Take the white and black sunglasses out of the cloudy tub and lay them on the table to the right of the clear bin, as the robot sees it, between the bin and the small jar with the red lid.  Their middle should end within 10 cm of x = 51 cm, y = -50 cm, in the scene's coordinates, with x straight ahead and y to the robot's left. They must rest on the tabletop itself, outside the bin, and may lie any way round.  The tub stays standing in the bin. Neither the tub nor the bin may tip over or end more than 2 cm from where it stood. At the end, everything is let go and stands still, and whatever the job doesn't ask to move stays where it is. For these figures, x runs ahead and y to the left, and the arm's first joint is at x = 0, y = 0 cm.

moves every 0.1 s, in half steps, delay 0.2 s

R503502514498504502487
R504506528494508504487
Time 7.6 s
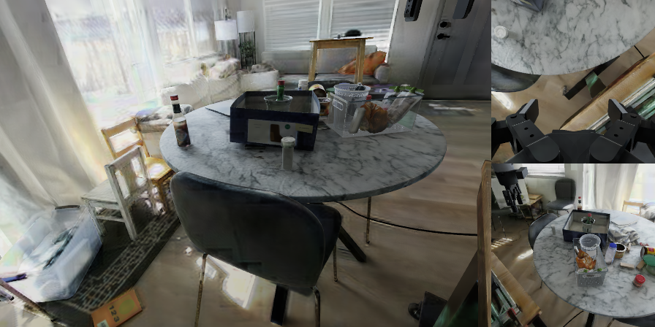C528 R581497370498600499599502514085

R510514563488518507475
R515520589481524509486
R519524615475532513475
R521526621473536512486
R521528625471538514475
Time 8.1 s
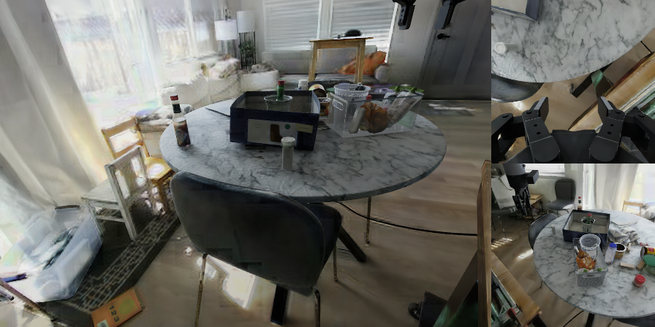C528 R583499383493599492600507502060

R521530623471538514484
R521532623471538516475
R521532621471540514486
R521532621469540514488
R519534621469540514500
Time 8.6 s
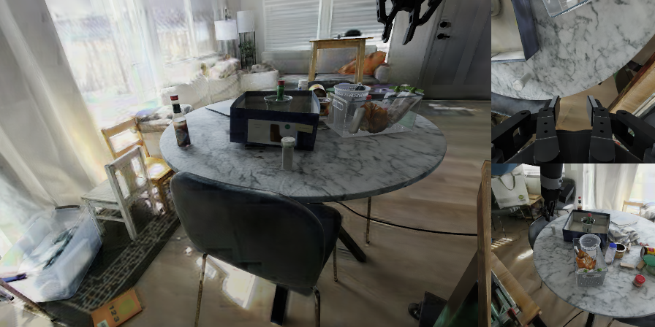C528 R588505411476594475594516470029

R519536621469538516500
R519538621471540516500
R521540621471538516500
R521542621471538514500
R519546615473534512500
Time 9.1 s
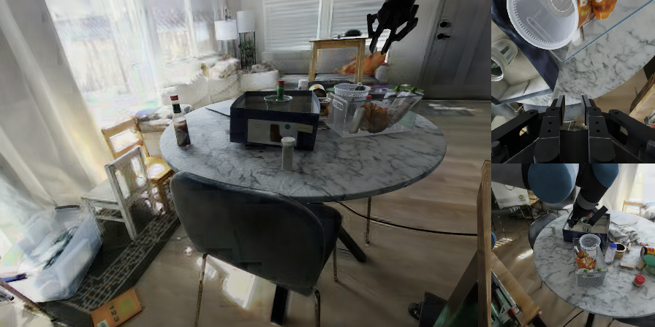C528 R592512440456583465578516439022

R518546609477530511500
R515544587483522509500
R514540573488514505500
R509530545494508504500
R506522530
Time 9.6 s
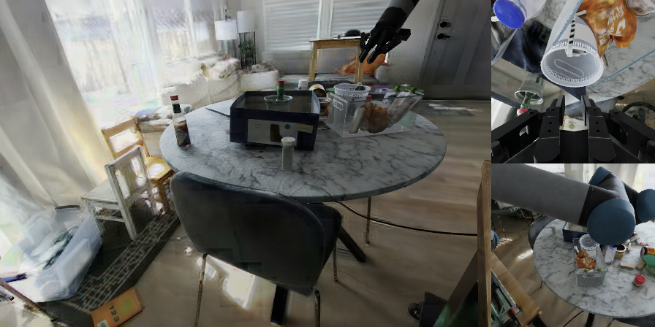C528 R596521464440572464560510421022

R501512510
R502508504
R500504500
hold
hold
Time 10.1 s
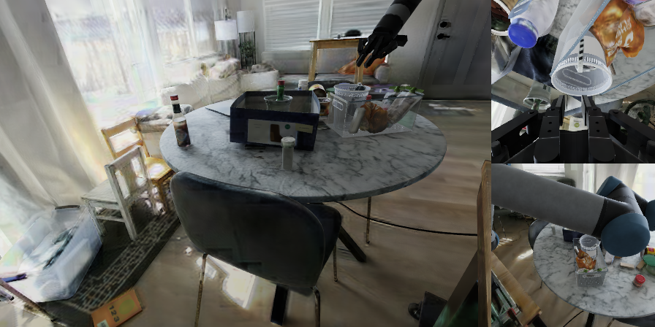C528 R597525469439571464558509419022

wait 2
R498506496
R496512494
R495524490
R491530487
R491534485
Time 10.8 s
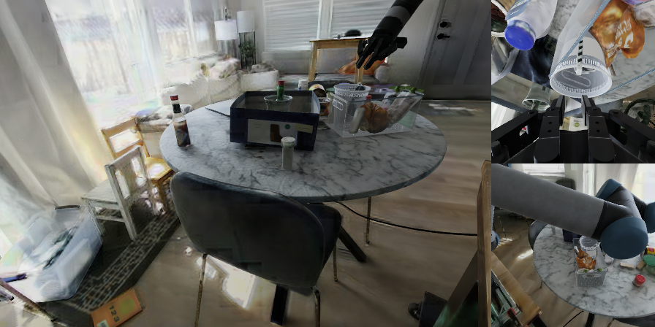C528 R597527469439570464558509419022

R491534487
R494532492
R496530496
R498524498
R498520498
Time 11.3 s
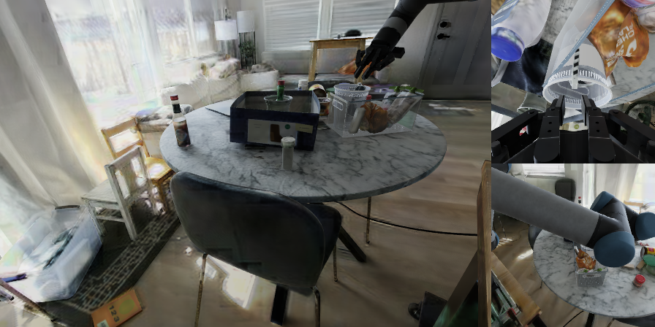C528 R595534466439570464558509419022

R498514498
R498510498
R498506498
R498504498
hold
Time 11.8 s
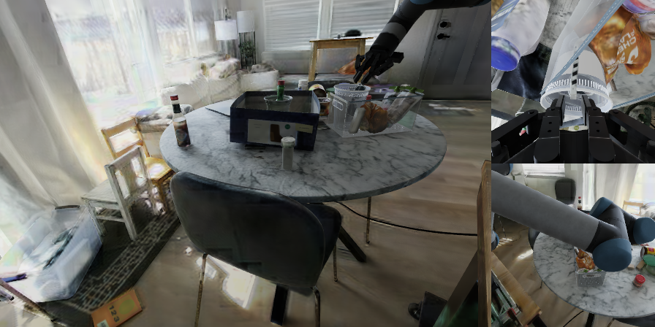C528 R595538466439570464558509419022

hold
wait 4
R500500500500500500490
R500500500500500500490
R500500500500500500490
hold
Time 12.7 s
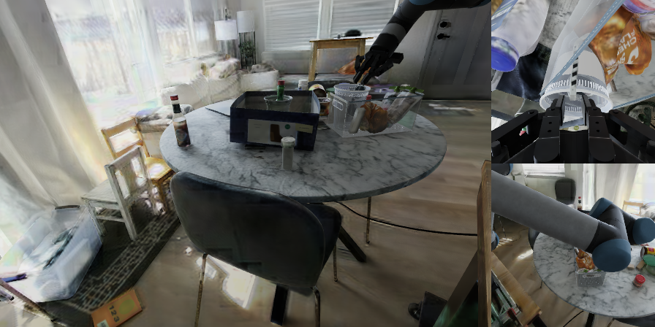C528 R595538466439570464558509419018

hold
hold
hold
hold
hold
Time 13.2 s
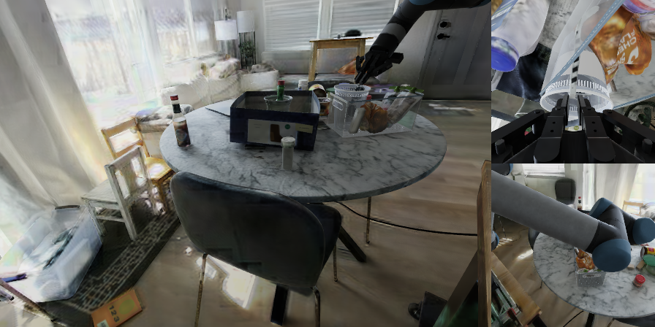C528 R595538466439570464558509419012

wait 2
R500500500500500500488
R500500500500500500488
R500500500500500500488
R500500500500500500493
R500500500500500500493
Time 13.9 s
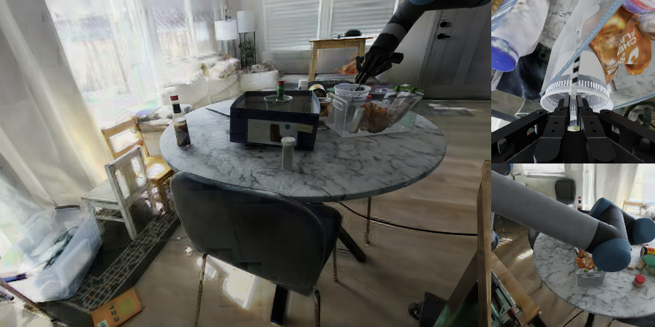C528 R595538466439570464558509419007

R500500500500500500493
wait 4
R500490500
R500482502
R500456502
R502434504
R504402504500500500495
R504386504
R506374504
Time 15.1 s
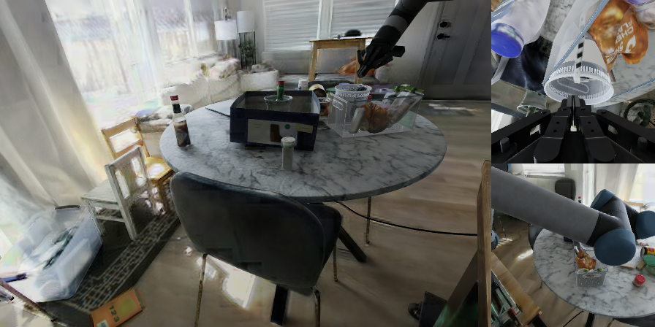C528 R595531466439570463558508419001

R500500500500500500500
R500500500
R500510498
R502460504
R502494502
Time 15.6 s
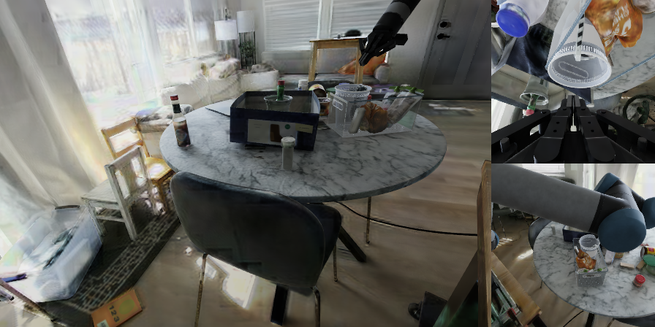C528 R595521466438569462558507419001

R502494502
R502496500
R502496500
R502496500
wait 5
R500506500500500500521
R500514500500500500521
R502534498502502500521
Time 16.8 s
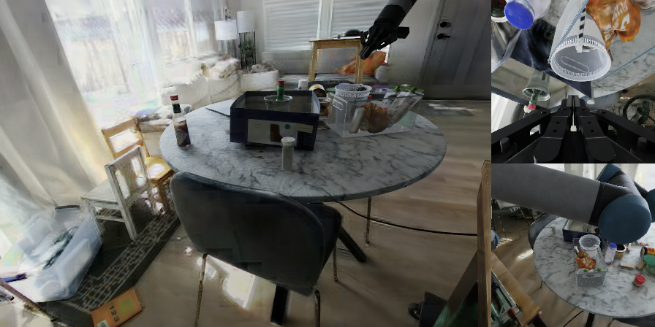C528 R595518466438570463558508419001

R502552496502502500509
R502564494
R500562496500502498500
R500558496
R500554498
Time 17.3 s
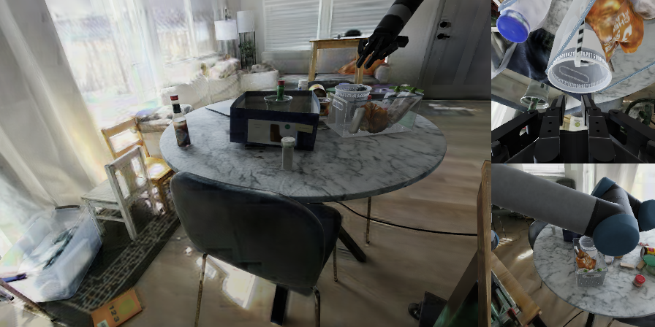C528 R596526466438570465557509418022

R500546498
R500540498
R500528498
R500520498
R500514498
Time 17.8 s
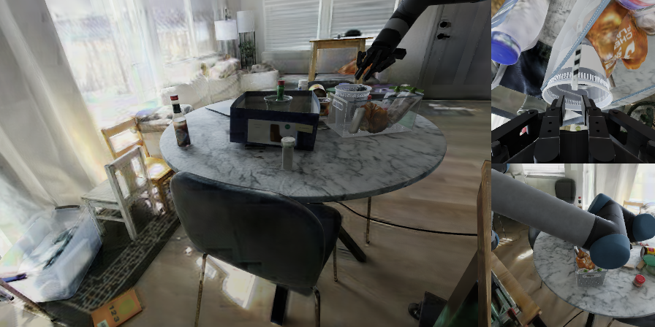C528 R596536466439571466557509418022

R498512498
R498510498
R500508498
R500508498
R498508498
R498506498
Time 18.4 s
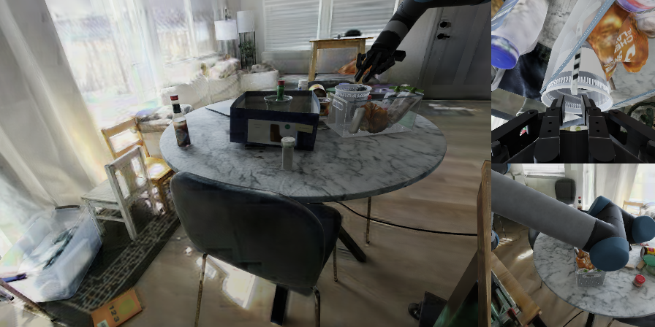C528 R596537466439571465557509418022

hold
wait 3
R498504498
R496506498
R494508498502500500495
R494506498502500500495
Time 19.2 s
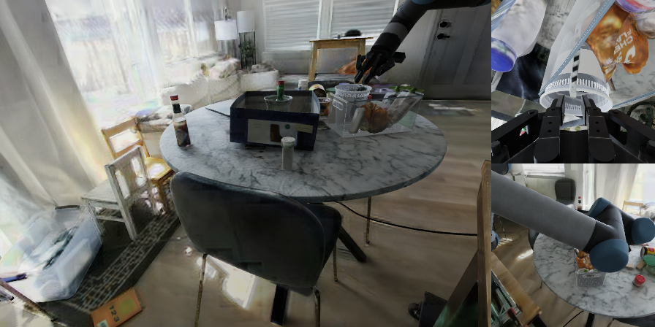C528 R596538465439571465557509418022

R496504498500500500495
hold
hold
hold
hold
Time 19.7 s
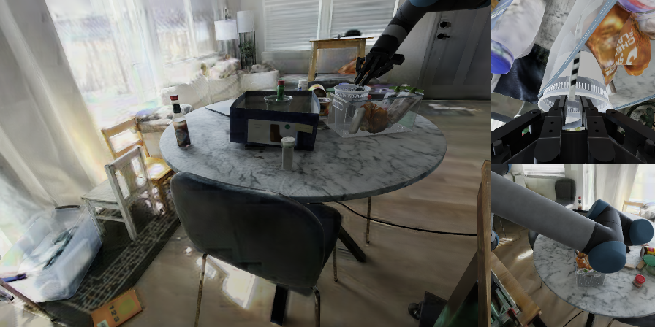C528 R595539465438571465557509418017

R498498500500500500494
R498496500500500500494
R498496500500500500483
R500496500500500500488
R500496500502500500488
R500498500502500500490
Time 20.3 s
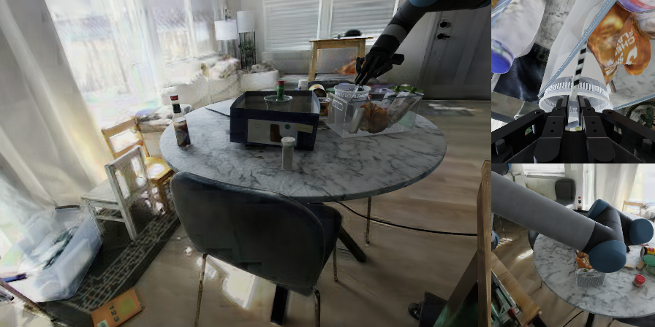C528 R595539465439571465557509418011

R500498500500500500491
R500498500500500500491
hold
hold
hold
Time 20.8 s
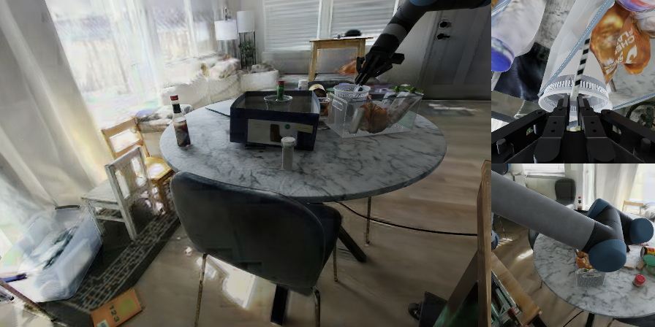C528 R595539465439571465557509418009

hold
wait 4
R502500502500500500514
R504502502500500500506
R504502502500500500506
hold
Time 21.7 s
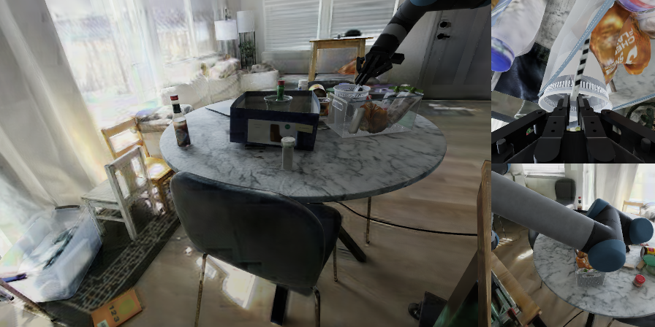C528 R595539465439571465557509418012

hold
hold
hold
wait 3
R500500500500500500485
R500500500500500500485
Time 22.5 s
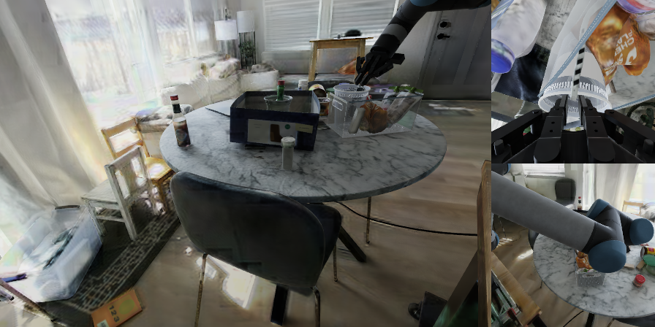C528 R595539465439571465557509418015

R500500500500500500485
R500500500500500500493
R500500500500500500493
R500500500500500500493
hold
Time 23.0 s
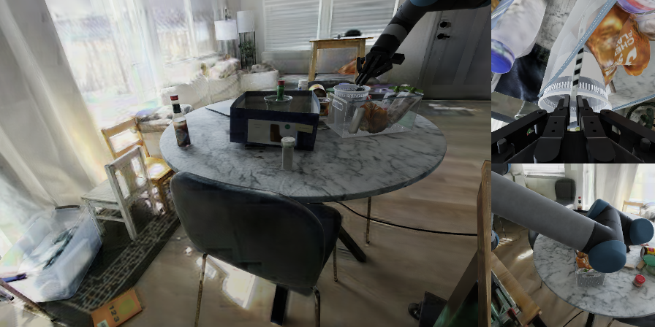C528 R595539465439571465557509418008

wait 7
R500492500
R500486500
R500466500
R500448500
R500424500
R500412498
R500400498
R500398496
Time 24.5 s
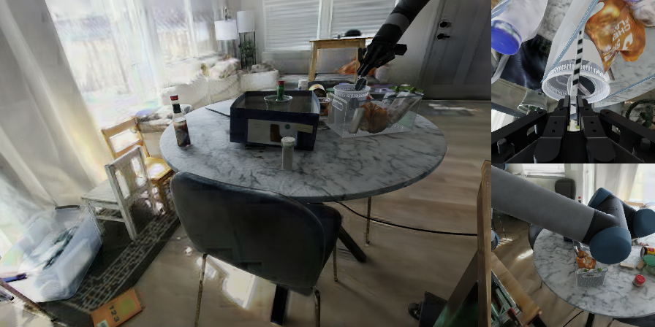C528 R595529465438571465557509418008

R500400498
R500404496
R500426498
R500446498
R500474498
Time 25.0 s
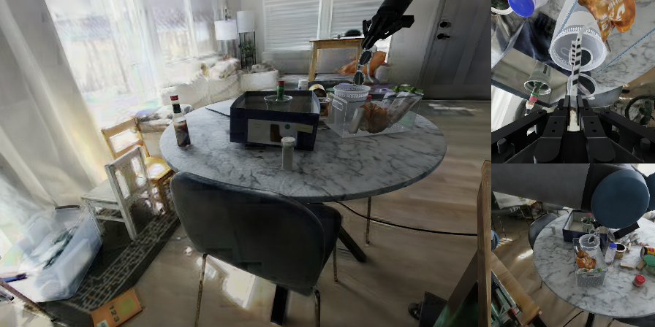C528 R595509464438571465557509418008

R500486498
R500494498
R500494500
R500494500
R500496500
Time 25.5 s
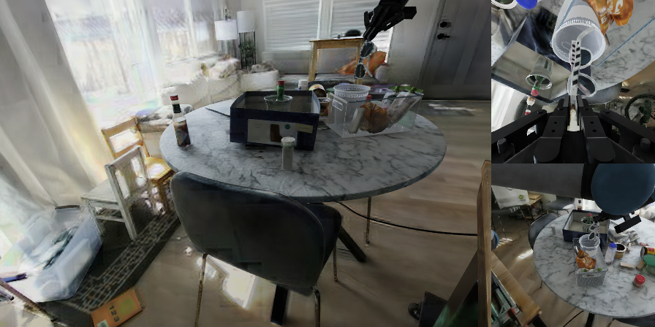C528 R595504464438571465557509418008

hold
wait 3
R506500502506496500493
R512500505514490503493
R525500511532476504493
R535500518546466505493
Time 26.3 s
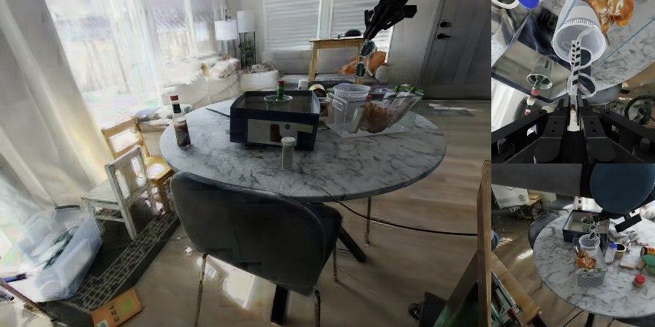C528 R596504465439571466558511419008

R547502523558456505493
R553504525562454506493
R557506527564450508493
R557506527564450508493
R555508527564450508493
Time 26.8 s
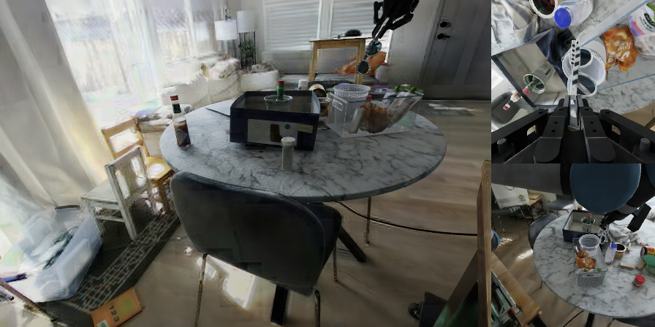C528 R605504469444580479577540450008

R555508527566452506493
R555512527566452506493
R557514527564452508493
R555520527564452508493
R555522527564452508493
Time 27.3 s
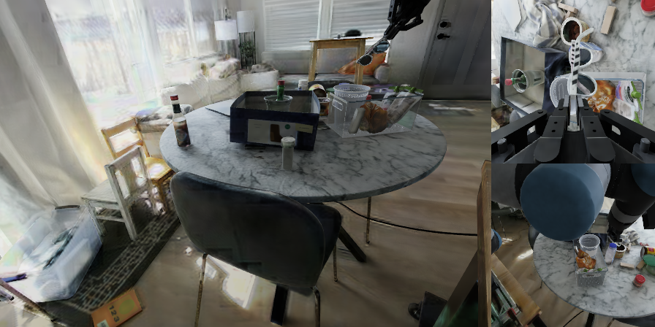C528 R618505476444583500583556509008

R553528527566452506493
R555530525564452508493
R553544525564452508493
R551552523562452508493
R549574523562454506493
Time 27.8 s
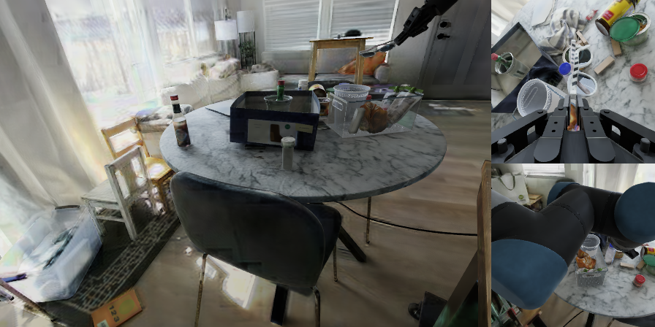C528 R631510482436575519565540565007

R547588521560454507493
R539616516548464507493
R531632512536472506493
R520646505518486503493
R514646503508492500493
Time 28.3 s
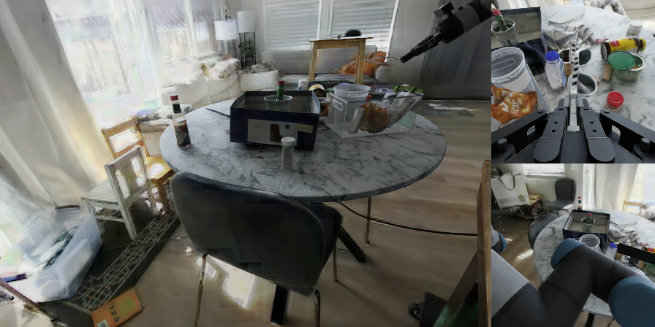C528 R642529487425561526536505593007

R506636498
R504626498
R500608496
R498596496
R498576496
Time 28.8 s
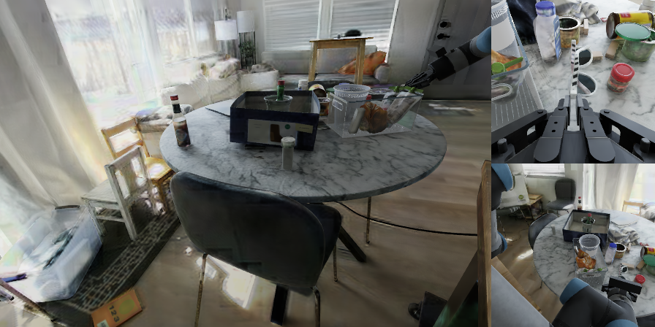C528 R644558488424559526531499595007

R498564498
R498544498
R498532498
R498516498
R496512496
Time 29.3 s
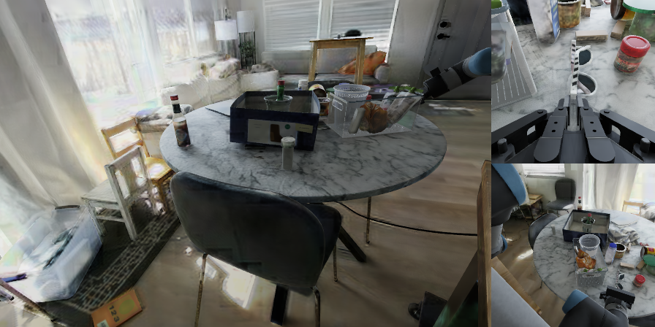C528 R645572488424559526531499595007

R498508498
R498506498
R498506498
R498506498
R498504498
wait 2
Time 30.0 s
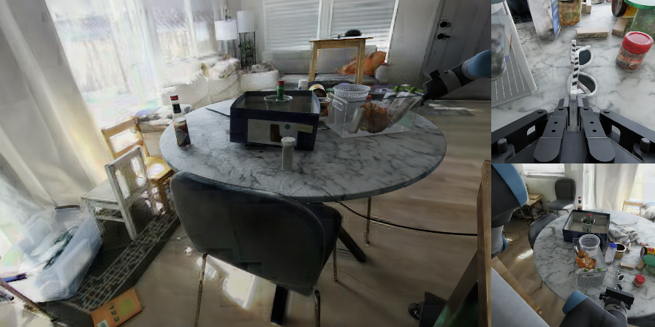C528 R644573487424559525531500595007

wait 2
R500500500500500502525
R500500500500500502525
R500500500500500500525
R500500500500500500515
hold
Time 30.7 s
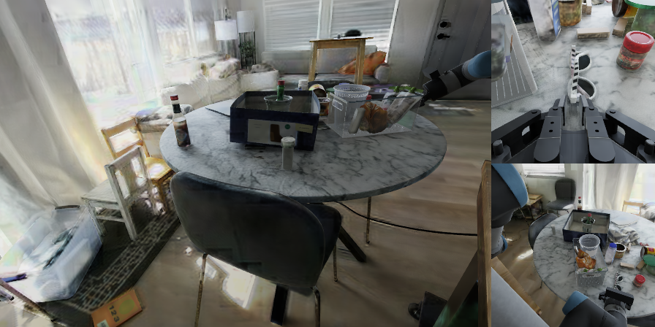C528 R644573487423559525531500595024

hold
hold
hold
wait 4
R506494500500500500511
R510488499500500500511
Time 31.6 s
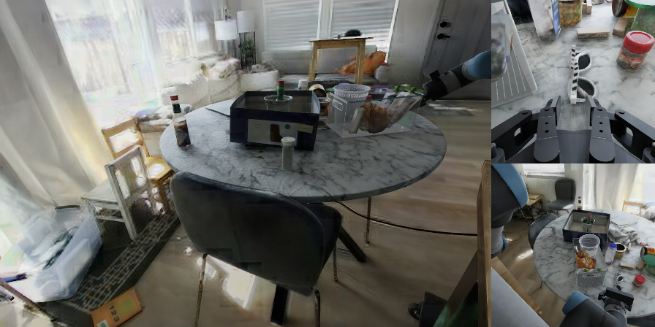C528 R644573487423559525531500595032

R522468493500500500521
R531452490500500498512
R537434488500500498521
R535430490500500498512
R529428492500500500521
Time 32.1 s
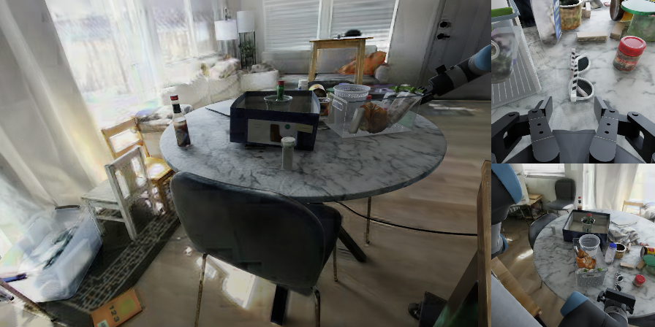C528 R648568486423559525531501595053

R522430493502500500512
R514448497502500500521
R510462499502500500512
R504482500500500500510
R502490500
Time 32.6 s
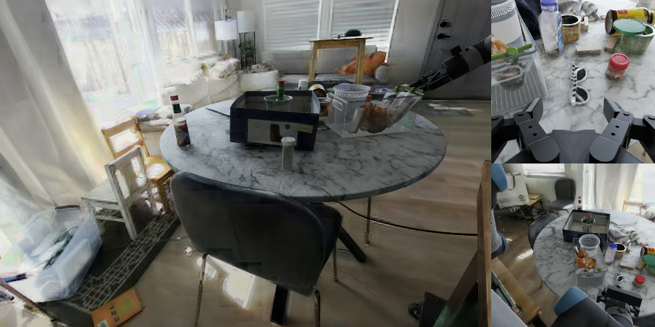C528 R653554484423559525531500595079

hold
hold
hold
hold
hold
